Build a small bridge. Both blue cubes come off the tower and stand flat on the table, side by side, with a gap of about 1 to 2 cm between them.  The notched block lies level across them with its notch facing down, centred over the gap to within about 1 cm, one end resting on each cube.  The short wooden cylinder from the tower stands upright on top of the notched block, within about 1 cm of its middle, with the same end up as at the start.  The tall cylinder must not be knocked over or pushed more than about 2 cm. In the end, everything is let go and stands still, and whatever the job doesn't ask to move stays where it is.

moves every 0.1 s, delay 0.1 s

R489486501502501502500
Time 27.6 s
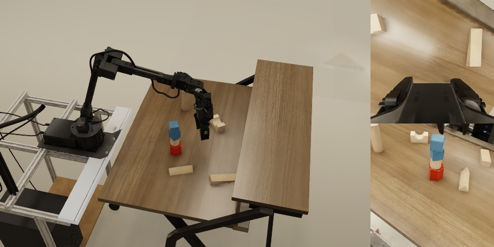C545 R510741478513598488477514596051

R475470499503502504500
R469470501505502503500
R466475501505503502500
R465483500505504503500
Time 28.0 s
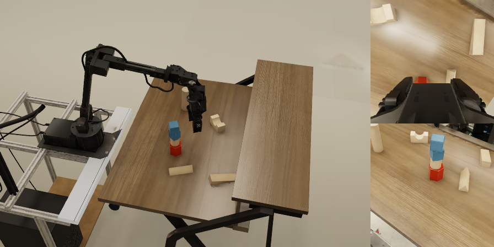C545 R500733480508600495477507597051

R478488499503503502500
R481490499502502502500
R479494500503502503500
R479493500503502502500
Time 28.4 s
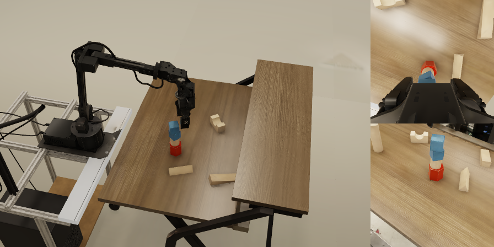C545 R492730481504600499478501597051

R483493499502502501500
R486494499501502501500
R492499498
R496503497
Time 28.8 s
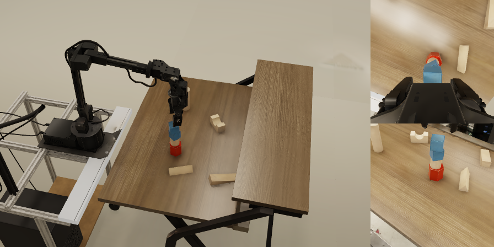C545 R488729482503600502478499598051

R497506497
R498507497
R499507497
R498505497
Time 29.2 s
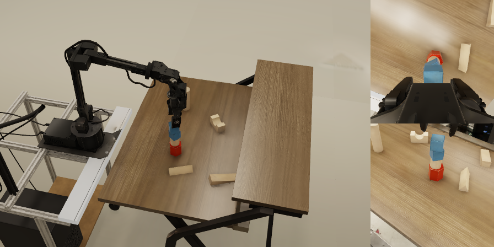C545 R487731482503600502478499598051

R498503497
R498502497
R498501497
R498501497
R498501497
R498501498
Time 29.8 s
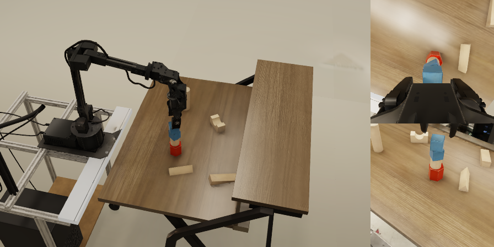C545 R487731481503600502479499598051

R499501499
hold
hold
R499511500
R499522500
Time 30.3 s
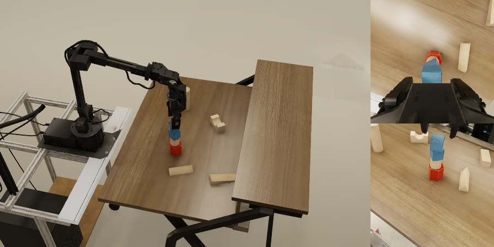C545 R487733481503600502479499598051

R499521500
R500514500
R500507500500500500467
R500503500501500500467
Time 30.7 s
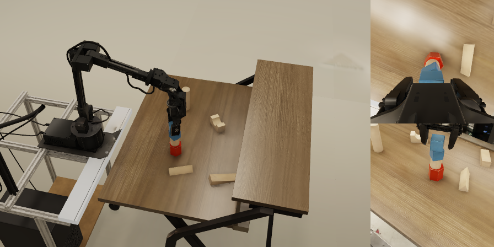C545 R486739481502600502479499598039

R500501500501500500480
R501501500500500500489
R501501500500500500489
R501500500500500500489
R502489500500500499490
R502479500500500498490
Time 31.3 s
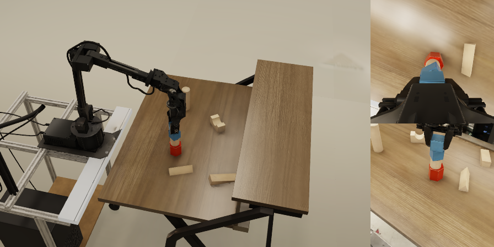C545 R486739481502600502479498598030

R509479506500505499490
R515482511500511500490
R521495513499515499490
R524509516499517499490
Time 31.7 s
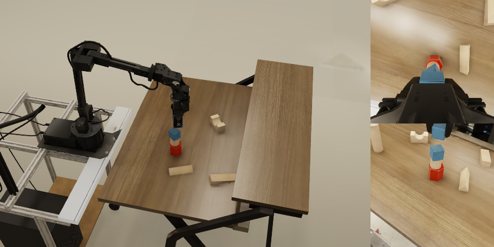C545 R491733483504600502495499600030

R523515516500517500490
R523514515500517500490
R523515515500517500490
R523516515500517500490
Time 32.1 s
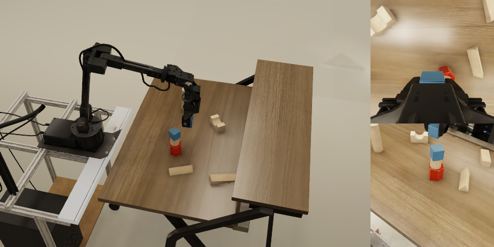C545 R499739488503600500523499597030

R521523515501515500490
R518528513501513500490
R513526511500510501490
R507523508500505501490
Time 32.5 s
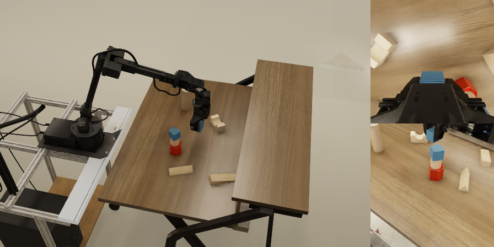C545 R506749493502600500543499590030

R502520505500502501490
R500517504
R499515503500502501490
R499512504
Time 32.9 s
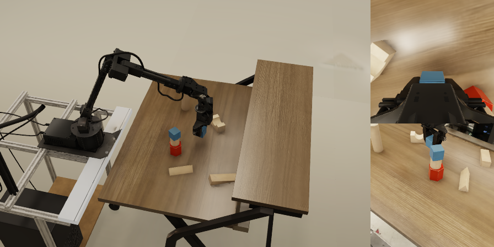C545 R507756493503600500545499589030

R499510503
R499507504
R499506503
R500507503
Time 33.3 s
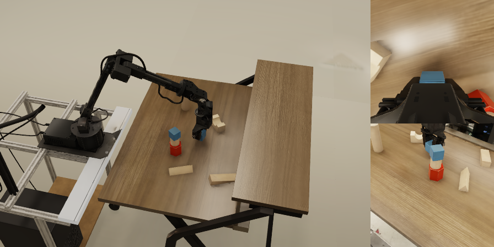C545 R507759493503600500545499589030

R500507503
R499507503
R500503503
R499501503
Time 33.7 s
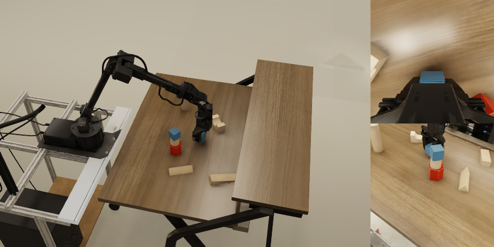C545 R507762493502600500546499589030

R499500503
R500500503
R500499503
R500499503
R500499502
hold
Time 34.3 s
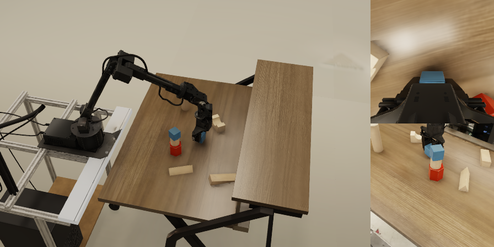C545 R507762494502600500545499589030

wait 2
R502504500
R504507500500501499490
R503506500500501499514
R501502500500500500512
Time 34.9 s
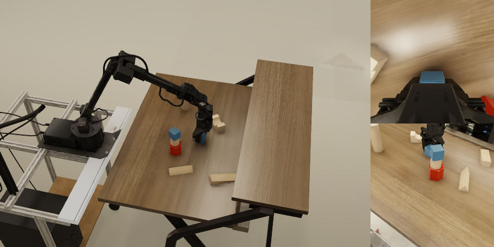C545 R508763494503600500546499589033

R501500500500500500508
hold
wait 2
R501485499499499500510
R501469498499499499510
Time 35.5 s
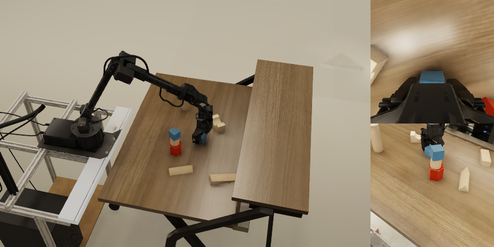C545 R508763494502600500546499589045

R499459494499502498506
R497451489499505497500
R487451485499509498500
R477453483499513499500
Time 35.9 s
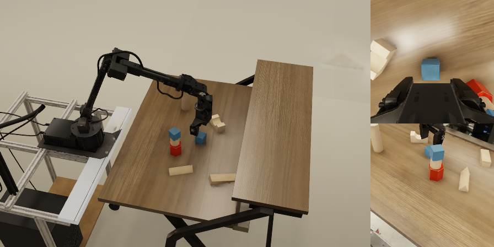C545 R505748493501600500551499586051

R471454480499516498500
R468457479499517498500
R468466479499516498500
R471475480499515498500
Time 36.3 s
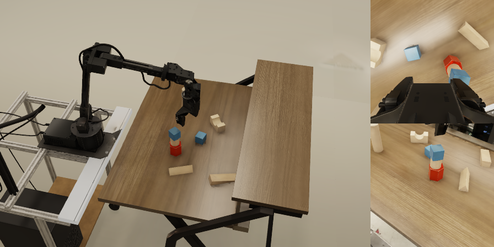C545 R494733487502600500569498572051

R478483484499512499500
R487499488498507498500
R492510492498504498500
R494513493498503499500
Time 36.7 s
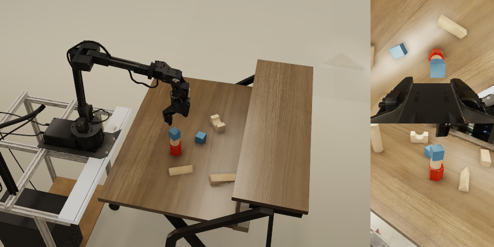C545 R487733484501600500577499564051

R496509493498503499500
R497506494
R498505495
R498505495
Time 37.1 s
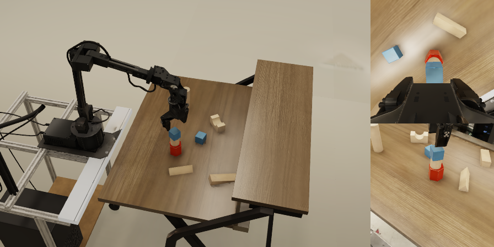C545 R486736483502600500579499562051

R498505495
R499506496
R499506496499500501500
R498503495
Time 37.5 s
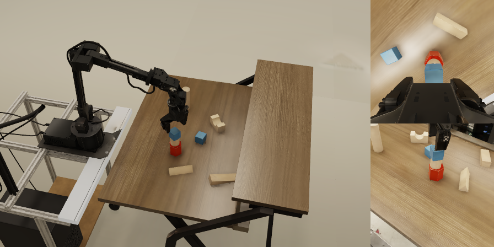C545 R486738483503600500579498562051

R499501495
R499501496
R499501496
R499501496
R499501496
R499500497
hold
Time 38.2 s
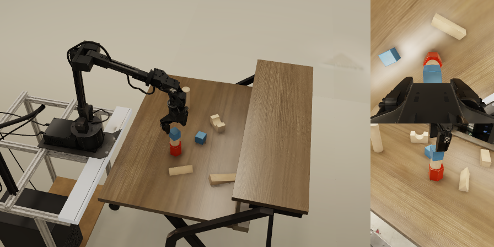C545 R486738482502600499579499561051

hold
hold
R500510500
R500520500
R499519501501501500500
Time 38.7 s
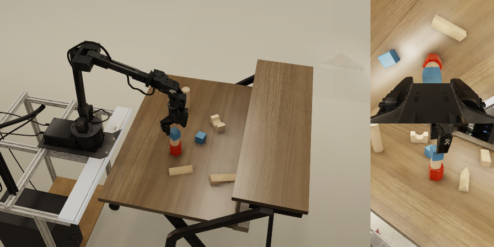C545 R486742482503600499579499561051

R499514503
R500507502501500500467
R501502502501500500467
R501500502501500500480
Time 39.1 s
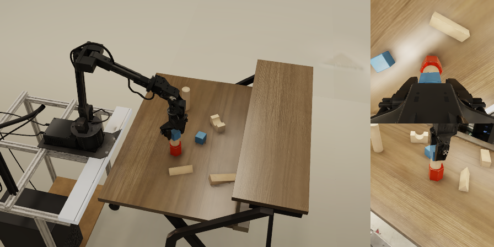C545 R486746482502600499579499561028

R501500501501501500491
R500500501501501500491
R500500502501500500491
R502489501500500499490
R502479500
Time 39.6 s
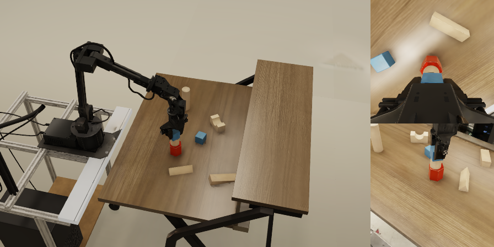C545 R486746482502600499579499561028

R507480510500493499490
R512484519500487498490
R517497526500483498490
R520510528500482498490
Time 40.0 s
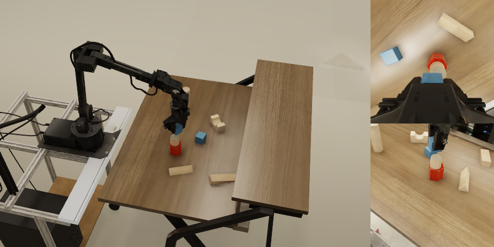C545 R490740486503600499571498570028

R512511519500489499490
R511512519500489499490
R514512521500487499490
R511511518500489500490
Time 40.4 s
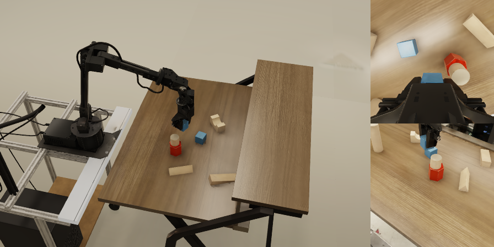C545 R494746493503600499558499581028

R509510516501491500490
R509509513501492499490
R509509513500493499490
R507508512500494499490
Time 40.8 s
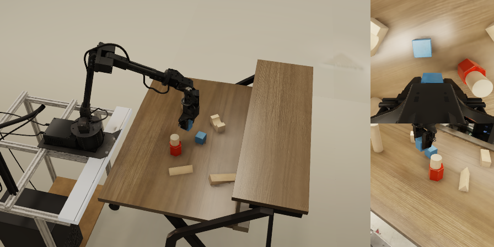C545 R497751497502600499550500587028

R505504509501495499490
R502504506
R501504504
R499505504501500500490
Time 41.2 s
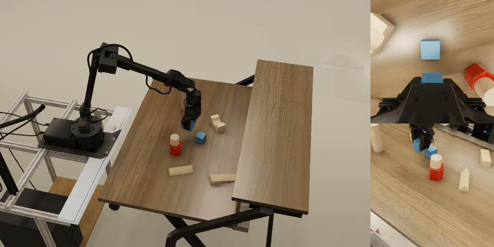C545 R499753499504600499546499589028

R498506504
R498508503501500501490
R498505503
R499502503
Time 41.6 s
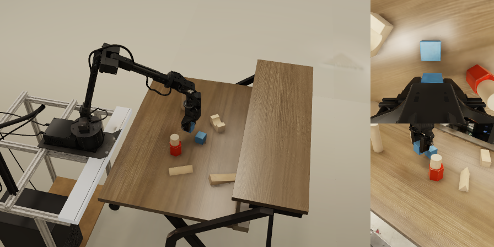C545 R498755499503600499546500589028

R500500503
R500500503
R500500503
R500500503
R500500503
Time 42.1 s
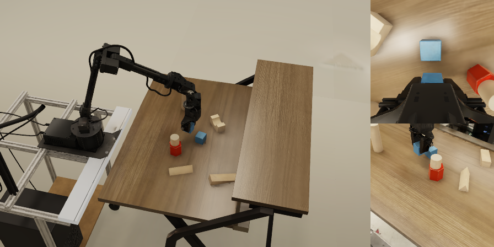C545 R498755499503600499547499589028

R500500502
hold
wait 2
R500514500
R501528499
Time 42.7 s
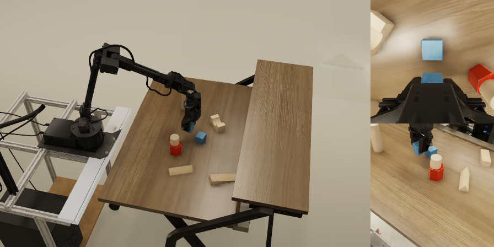C545 R499756499505600500546498589028

R500524499
R499513500
R500503500499500500514
R500500500499500500514
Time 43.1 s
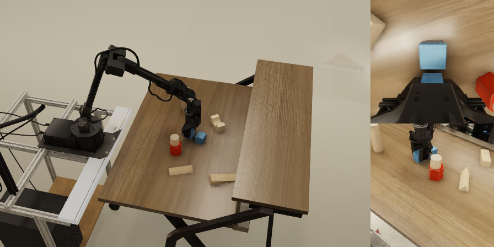C545 R499763499503600500546499589030

R500500500499499500510
hold
hold
hold
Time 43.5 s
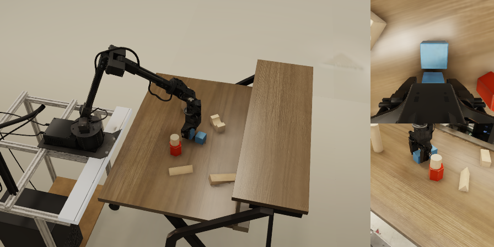C545 R499763500503600500546499589040

hold
R502484500500500499511
R504468500501500498511
R507464502497504496506
R513462503493507491500
